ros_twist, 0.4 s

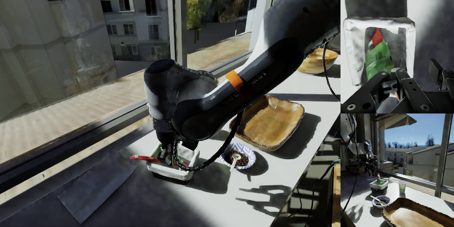R 600 191 167, 4 -11 -99, -23 97 -12, 38. Camera 317 548 661, 51 -65 -56, -81 -58 -6

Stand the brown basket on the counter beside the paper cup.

twist: {linear: {x: 0.000, y: 0.000, z: -0.001}, angular: {x: 0.00, y: 0.00, z: 0.00}}
gripper: {position: 0.039}
